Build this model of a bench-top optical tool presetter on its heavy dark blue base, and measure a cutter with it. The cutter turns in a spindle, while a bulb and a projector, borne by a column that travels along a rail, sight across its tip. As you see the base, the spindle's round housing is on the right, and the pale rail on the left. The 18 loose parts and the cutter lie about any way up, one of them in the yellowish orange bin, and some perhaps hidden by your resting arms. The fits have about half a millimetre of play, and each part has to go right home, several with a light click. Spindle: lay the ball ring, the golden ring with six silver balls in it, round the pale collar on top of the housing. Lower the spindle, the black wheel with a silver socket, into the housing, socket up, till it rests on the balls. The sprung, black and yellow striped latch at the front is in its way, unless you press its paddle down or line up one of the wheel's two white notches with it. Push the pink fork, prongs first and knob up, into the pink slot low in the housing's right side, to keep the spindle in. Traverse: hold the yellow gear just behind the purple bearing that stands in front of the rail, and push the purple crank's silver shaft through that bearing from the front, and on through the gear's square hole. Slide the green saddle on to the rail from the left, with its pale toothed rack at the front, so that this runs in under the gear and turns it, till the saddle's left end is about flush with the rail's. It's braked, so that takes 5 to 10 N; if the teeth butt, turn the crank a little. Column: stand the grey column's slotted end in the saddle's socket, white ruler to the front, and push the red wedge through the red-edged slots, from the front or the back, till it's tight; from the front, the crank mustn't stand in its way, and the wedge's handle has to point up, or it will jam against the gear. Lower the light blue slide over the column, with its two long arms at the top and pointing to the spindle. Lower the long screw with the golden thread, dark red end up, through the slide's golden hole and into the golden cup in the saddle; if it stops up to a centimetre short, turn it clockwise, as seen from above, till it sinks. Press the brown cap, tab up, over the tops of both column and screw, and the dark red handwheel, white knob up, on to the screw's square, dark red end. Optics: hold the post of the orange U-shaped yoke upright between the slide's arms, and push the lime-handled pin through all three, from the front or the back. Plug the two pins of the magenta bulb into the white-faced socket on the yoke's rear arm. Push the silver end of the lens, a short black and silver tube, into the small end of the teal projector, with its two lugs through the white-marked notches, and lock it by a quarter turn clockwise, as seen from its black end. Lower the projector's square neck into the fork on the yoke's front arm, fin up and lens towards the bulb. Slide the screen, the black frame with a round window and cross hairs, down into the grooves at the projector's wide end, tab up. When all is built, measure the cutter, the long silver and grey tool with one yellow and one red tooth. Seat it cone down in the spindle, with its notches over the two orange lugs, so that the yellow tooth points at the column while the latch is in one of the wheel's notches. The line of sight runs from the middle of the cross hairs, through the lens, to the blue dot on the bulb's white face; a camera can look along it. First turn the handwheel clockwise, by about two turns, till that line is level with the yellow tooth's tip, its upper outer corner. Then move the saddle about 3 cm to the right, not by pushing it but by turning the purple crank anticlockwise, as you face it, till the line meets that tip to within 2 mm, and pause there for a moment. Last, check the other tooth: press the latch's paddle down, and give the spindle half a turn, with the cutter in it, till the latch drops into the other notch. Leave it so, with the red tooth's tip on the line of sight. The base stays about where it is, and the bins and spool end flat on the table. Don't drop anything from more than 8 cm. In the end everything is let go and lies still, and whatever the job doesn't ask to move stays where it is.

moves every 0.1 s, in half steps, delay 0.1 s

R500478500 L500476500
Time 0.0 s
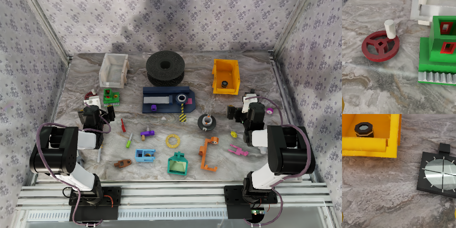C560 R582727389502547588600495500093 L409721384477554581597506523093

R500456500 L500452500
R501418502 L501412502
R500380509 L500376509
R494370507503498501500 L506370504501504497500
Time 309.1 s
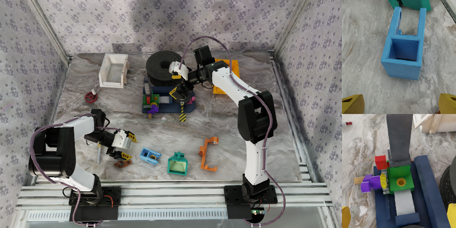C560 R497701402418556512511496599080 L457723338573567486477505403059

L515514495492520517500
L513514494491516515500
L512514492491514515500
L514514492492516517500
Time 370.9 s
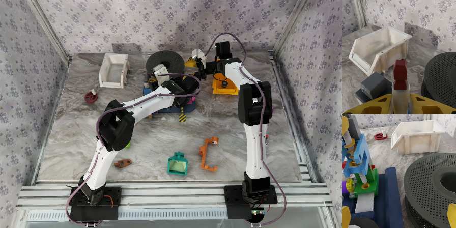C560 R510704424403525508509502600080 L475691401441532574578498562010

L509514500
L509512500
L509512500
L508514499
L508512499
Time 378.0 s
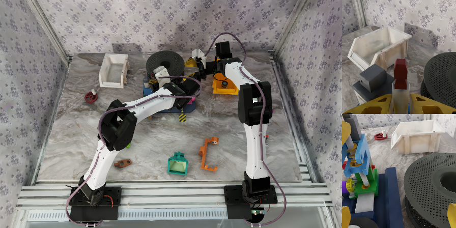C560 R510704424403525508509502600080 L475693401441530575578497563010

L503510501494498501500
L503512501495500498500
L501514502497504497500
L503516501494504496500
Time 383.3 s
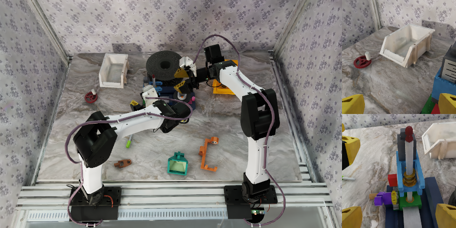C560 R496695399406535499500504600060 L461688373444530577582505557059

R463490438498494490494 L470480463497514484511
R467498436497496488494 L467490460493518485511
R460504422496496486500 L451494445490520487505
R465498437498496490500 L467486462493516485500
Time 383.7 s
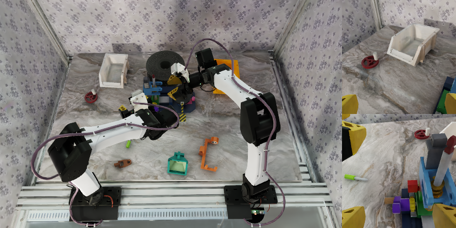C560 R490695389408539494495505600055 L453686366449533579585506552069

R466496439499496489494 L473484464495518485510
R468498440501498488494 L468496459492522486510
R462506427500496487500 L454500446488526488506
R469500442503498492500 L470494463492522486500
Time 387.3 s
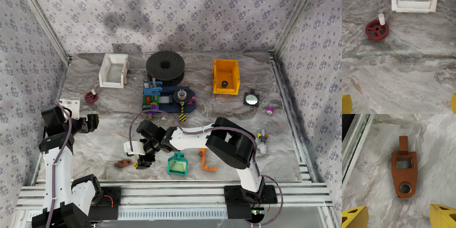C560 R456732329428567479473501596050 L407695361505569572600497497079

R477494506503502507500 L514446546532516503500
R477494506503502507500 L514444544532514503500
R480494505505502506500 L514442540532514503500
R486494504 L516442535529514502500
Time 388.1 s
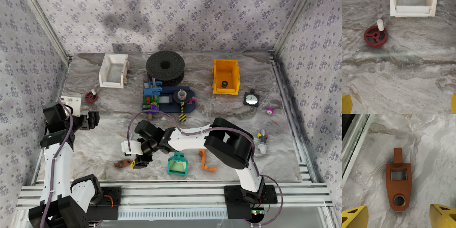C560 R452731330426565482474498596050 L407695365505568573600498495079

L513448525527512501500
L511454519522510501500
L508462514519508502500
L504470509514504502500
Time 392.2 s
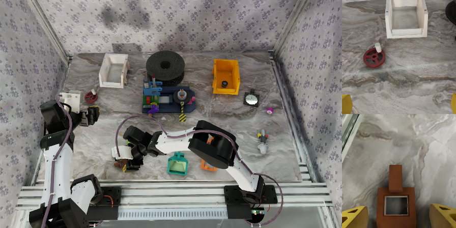C560 R443739328429568481472498596043 L409688368509559580599500490079

R505506498499500498492
R505506498
R505506498
R505506498
R505506498498500496481
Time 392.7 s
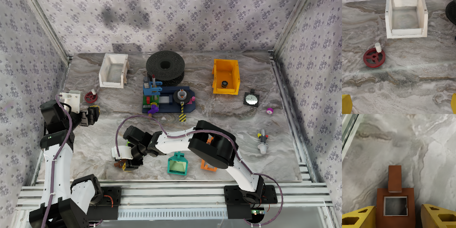C560 R443739328429568481472497596035 L409688368509559580599500490079

R505506498499500498481
R505506498499500498488
R505506498498500496488
R505506498498500496488
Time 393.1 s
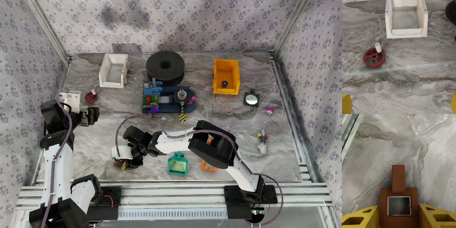C560 R443739328429568481472497596029 L409688368509559580599500490079

R505506498
R505506498
R505506498
R505506498
R505506498
R505506498
R504504498
R504504498
R504504498
R504504498
R504504498
R504504498
R504502498
R504504498
R504504498
R504504498
R502502499
R504494498 L520500495493502485494
R504484498 L539500489485502472494
R504474498 L552498483478502462490
R504464498 L562498481475500454493
R509438505498500501490 L564504475470500450490
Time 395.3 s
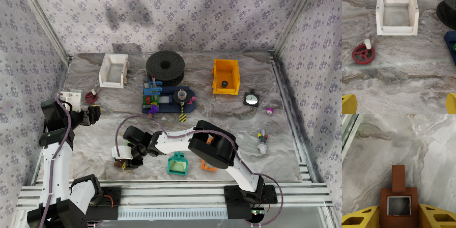C560 R443739328430569481472498596029 L414687367518562576598487488068

R514414511497502503490 L565508473468498449493
R526398528493506508490 L558508473468498453490
R531382549490512518490 L555506475471498456493
R528372562492514526490 L547504478474498461500
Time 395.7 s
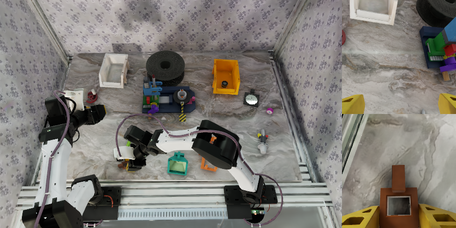C560 R452738328437574478476509597029 L423688364533567567593463491055

R527362573493516534490 L547504478475498461493
R521354570493514538490 L548500480476500462493
R519358562494512540490 L548500480477500464500
R522358563494512540490 L548498480477500464493
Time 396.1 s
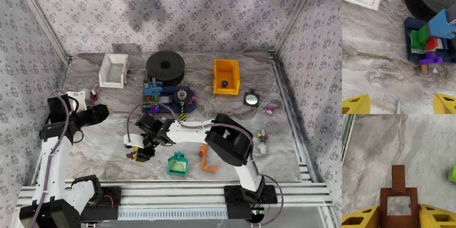C560 R460730336433571479485515598029 L428689362542567561586450495049

R524360562496512539490 L548498480477500464493
R524362562498510538490 L545498479477500464500
R528362562498510538490 L546496481477500464500
R532362560498510538490 L548494480476500462500
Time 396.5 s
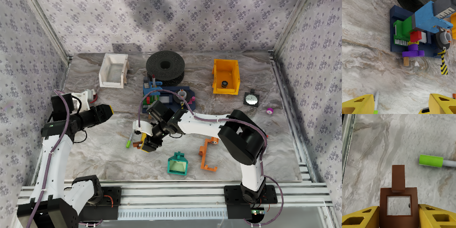C560 R467722343428566480494523597029 L433689360553565555578437500042

R533366558497510537490 L548494480477500464500
R533366558499510536490 L552494479474500461500
R534366555499510536490 L557494476471500456500
R528368551503508536490 L563496474468502453500
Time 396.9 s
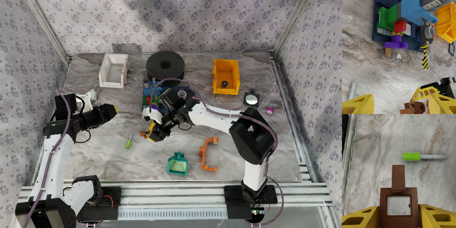C560 R475715350423561481502532595029 L440689358563560549566425506042

R522368549508506536490 L565498473467502451500
R505376535513502534490 L564500475466502450500
R491386528519498533490 L560504477467500451500
R484390523523496531490 L545506482474500463500
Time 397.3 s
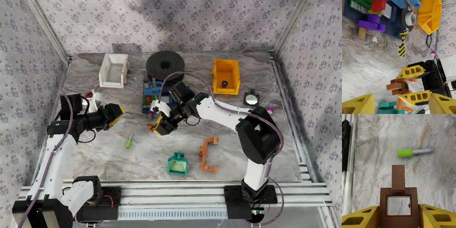C560 R480712353422559480507539592029 L450688355577550540547414518042

R482392524526496532490 L541504484479500468500
R481392526526496532490 L536502488482500471500
R481392526526496532490 L535502486485500472500
R483402525525498530490 L529500487487500475500
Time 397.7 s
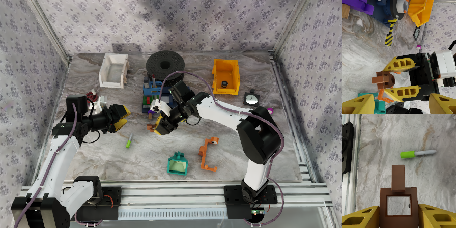C560 R479708353419556481504538592029 L455689354582544536537411526042

R488430521522498523490 L525498488490500478500
R490464516516498515490 L525496487493502479500
R491490513510500507490 L525496487494502481500
R494500511505500502490 L526496484492502482500
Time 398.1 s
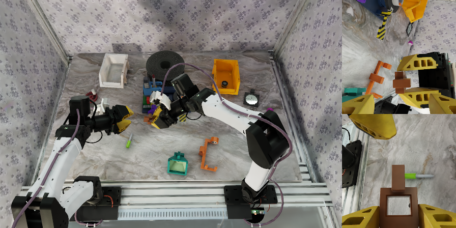C560 R478698356414549484500531595029 L458689353586539534529409530042

R497504508 L520498486494502483500
R498506505 L515500489497502488500
R500508504 L509500491499502492500
R499510503 L507500492
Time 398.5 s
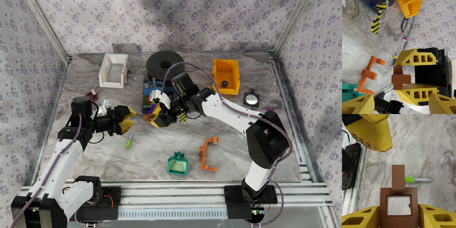C560 R477697356414548485500530595029 L459688352588535533524409533042

R499510503 L507502490
R501510502 L507504490
R501510502 L505504491
R501510502 L504502494
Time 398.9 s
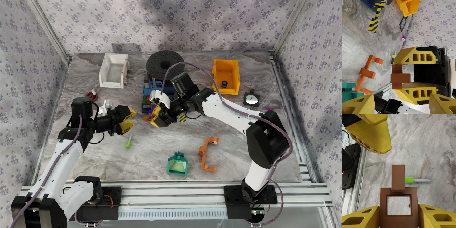C560 R477698356414549485500529596029 L460689351588534532523408533042

R501508502
R501506502
hold
hold
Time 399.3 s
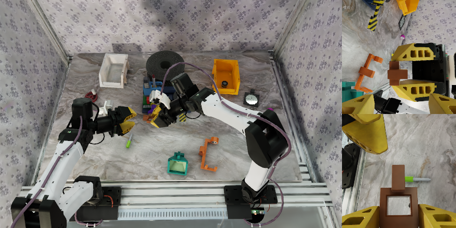C560 R477698357414549485500530595029 L460689351589533532523408532042

hold
L512508503498498501500
L525512506499496503500
L522512510
L516510521502490504500
L511510528502488504500
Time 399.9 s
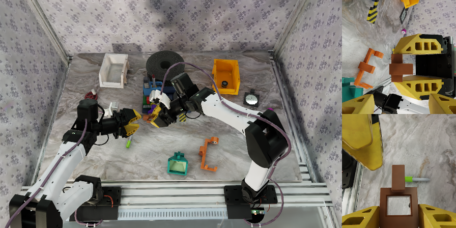C560 R477698357414549485500529596029 L465690350590533529523408532042

L513514529502488504500
L505514526500490504500
L504516527498490505500
L504514527500490504500
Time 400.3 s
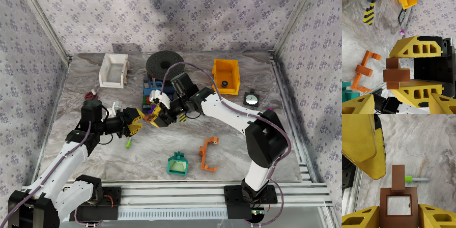C560 R477698357414549485500529596029 L468690351590532530523408532042

L508516527500490504500
L508516527500490504500
L508518527498490505500
L502516523498490505500
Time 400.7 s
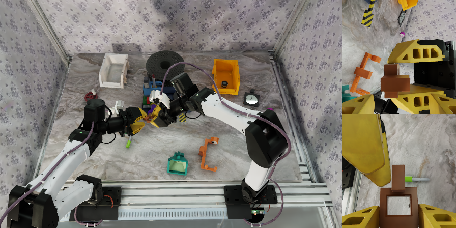C560 R477698357414549485500529596029 L470691352590532530523408532042

L497514521500490504500
L494510520500490504484
L493512519499492503484
L495512518499492503492
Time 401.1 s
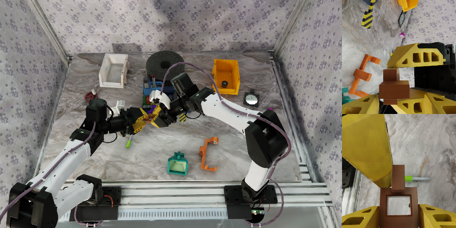C560 R477698357414549485500530596029 L471692353589533531523408532027

R501502497 L495510518500494504500
L494508516500494504500
L496506511
L496500506501496502482
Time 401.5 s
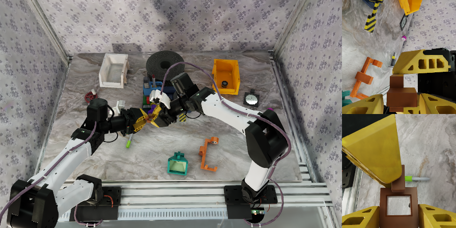C560 R477698357414549485500530595029 L470693354588534533523409533024

L497498503501498502482
L499498503500500500488
L498498501500500500489
L498498501500500500489
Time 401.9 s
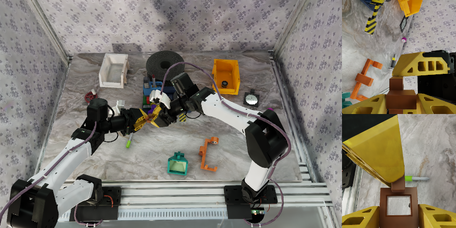C560 R477698357414549485500530595029 L470693354588534533523408533021

hold
hold
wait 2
R499502498500500500515
R499502498500500500515
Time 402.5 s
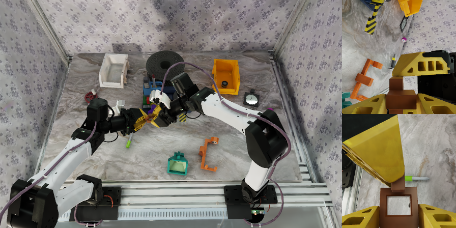C560 R477698357414549485500530595037 L470693354588534533523408533021

R499500498500500500512
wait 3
R507496501
R515492504
R528484505
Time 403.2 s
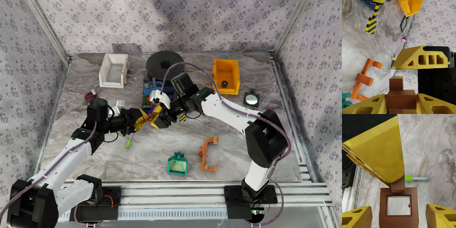C560 R477698357414549485500530595043 L470693354588534533523409533021

R540476506
R548462504
R554448502
R539448500
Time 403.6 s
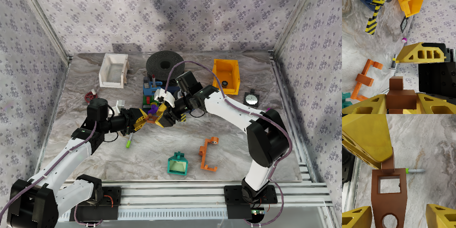C560 R484699359416552486503532595043 L470693355588534533523409533021

R522450495503496507500
R505458487503494507500
R501462488502494505500
R499462489503494507500
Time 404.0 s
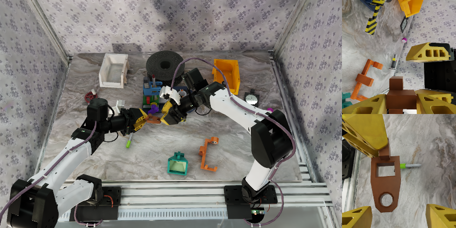C560 R487698360416552486504532595043 L470693355588534533523409533021

R499460492503496507500
R499466492503496507500
R499476494
R500488496
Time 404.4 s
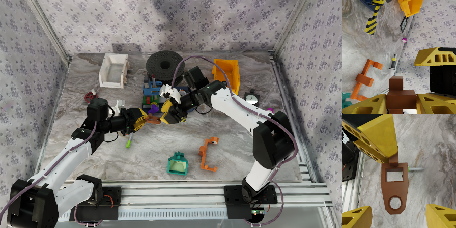C560 R487692359414549485501530595043 L470693354588534533523409533021

R499500498
hold
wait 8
L484492503504498498490
L469486505506498495490
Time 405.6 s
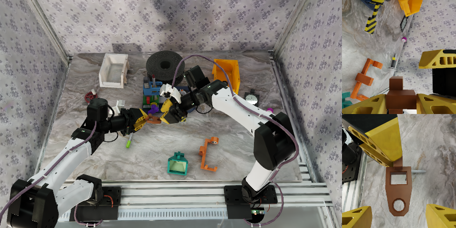C560 R487692359414549485500530595043 L470693354588534533523408533021

L462478513512498492490
L465472514516500491490
R498496514503516497506 L474470516518502492490
R496490526507530492506 L481466522520504491490
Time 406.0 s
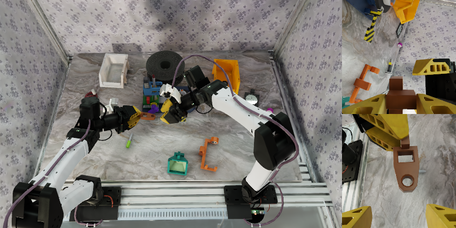C560 R487692359414549485501530595046 L463691358588530537519407532021

R496484539511542491510 L489464529522504490490
R493478543513550490507 L491466537522502490490
R492480545513554490510 L493466543522502490490
R495484551513556490507 L495464546520500491490
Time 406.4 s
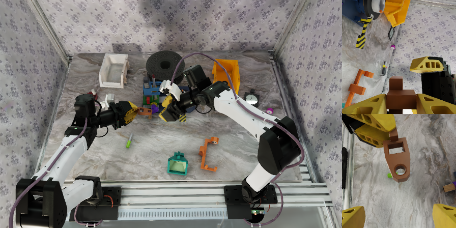C560 R487689364416554504520525595058 L461689362589524539515404525021

R496486554513558490510 L496460554522500490490
R500484557516560491507 L498460558522498490490
R500480557516558493510 L497460572521498488490
R502474556517556494507 L500456581522496486490
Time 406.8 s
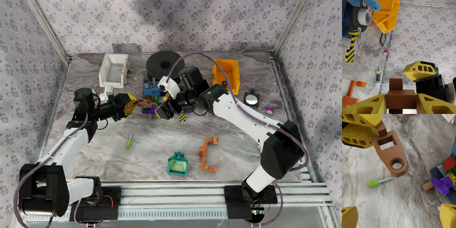C560 R487689369425561527546518587072 L461685373590517541511402518021

R502470552516548497500 L499458575521496488490
R499462551519546498506 L502456576521496488490
R497454552520546500506 L503456580521496488490
R496456550518544501500 L504460577519496489490
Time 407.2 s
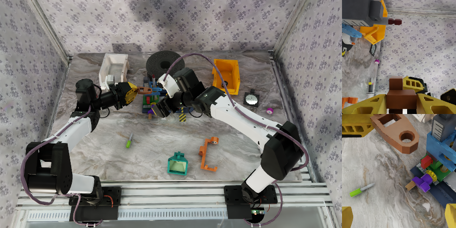C560 R488686373434562542561512578079 L461681386590510543506401510021

R497462552517546499500 L505466579517496490490
R499472551515548495500 L508468575516496491490
R499484547513544494500 L507472569514496492490
R502494548511548491500 L506488557511496491490
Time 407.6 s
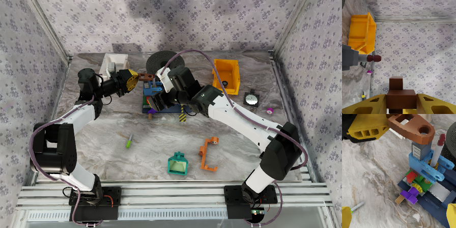C560 R487680378441558556572507569079 L462677396590505544504400505021

R508498551510554489500 L506500546507496492490
R508498542508544490500 L504504533506496493490
R511498539509544491500 L503504521505496496490
R515496537508544490500 L503502512505496496490
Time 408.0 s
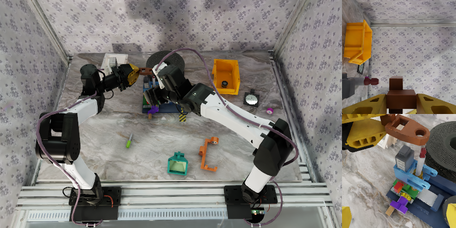C560 R488678382453558567583502556079 L462679401590503544502400503021

R510496537509544491500 L503506512505496496490
R509502529507534492500 L502508510503496497490
R511508519504526494500 L504514509
R511510515504518494500 L503518507
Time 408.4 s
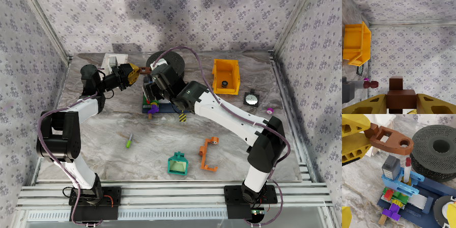C560 R488677385464557573589498545079 L462679402590502544501400501021

R506506513503514497500 L503518507
R503508512503512497500 L502526505
R502508510503512497500 L502530505
R501506508503510497500 L503528503497496497490
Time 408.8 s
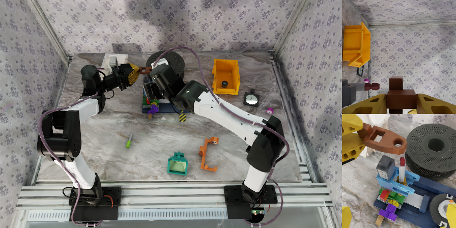C560 R489677386467557575591497542079 L462679403590501544501400499021

R502504505503506497500 L503528501497496497490
R502500504 L503524501495496498490
R502498504 L503526501495496498490
R501498502 L503526501495496498490
